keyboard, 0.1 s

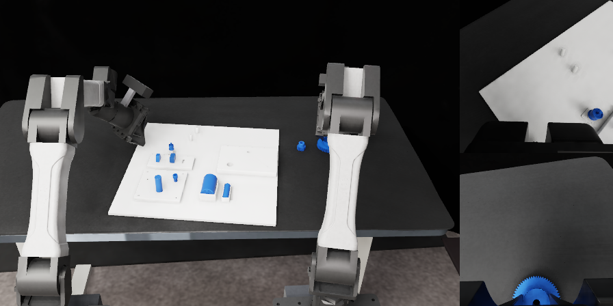R 267 750 1086, 12 70 70, 99 0 -16, 30. L -242 757 1079, 54 69 48, 66 0 -75, 0. Camera 776, 0 59 81, 100 0 0

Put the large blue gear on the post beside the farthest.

R> a6 r13 w2 i1 q1 x14
